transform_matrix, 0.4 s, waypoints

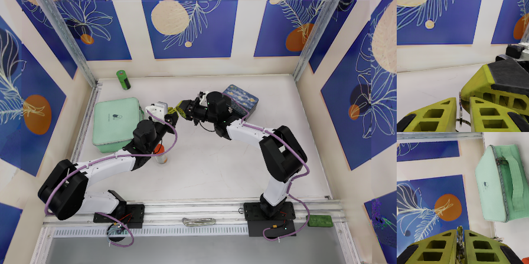R 369 55 238, 42 89 -19, -14 -14 -98, 5. L 350 74 249, 90 -44 -7, -42 -89 17, 9. Camera -186 -37 961, 52 1 -86, -1 -100 -2
right matrix: 0.896 -0.143 0.420 0.369 -0.438 -0.141 0.888 0.055 -0.068 -0.980 -0.189 0.238; gripper: 0.005
left matrix: 0.140 -0.422 0.896 0.350 0.121 -0.890 -0.439 0.074 0.983 0.170 -0.073 0.249; gripper: 0.009

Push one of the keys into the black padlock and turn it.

right matrix: 0.896 -0.146 0.420 0.370 -0.439 -0.142 0.887 0.055 -0.069 -0.979 -0.191 0.238; gripper: 0.001
left matrix: 0.139 -0.419 0.897 0.351 0.122 -0.892 -0.435 0.076 0.983 0.170 -0.073 0.250; gripper: 0.000
